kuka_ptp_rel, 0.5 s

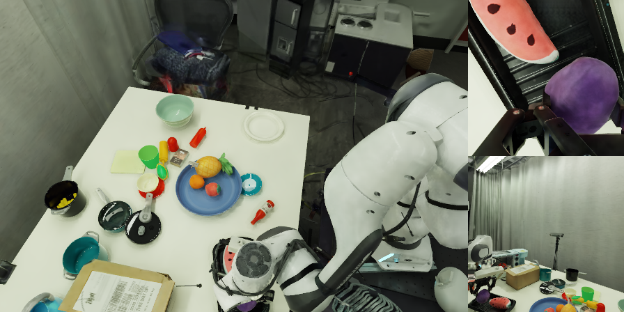R joints 21 14 14 -138 -6 152 -49, 407 289 61, 0 1 -100, -100 2 0, 59. Camera 403 452 975, 15 -57 -81, -97 -25 0

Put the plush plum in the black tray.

PTP_REL {A1 0.06, A2 1.72, A3 -0.26, A4 0.08, A5 -1.11, A6 1.57, A7 0.80}
GRIP(19.4)
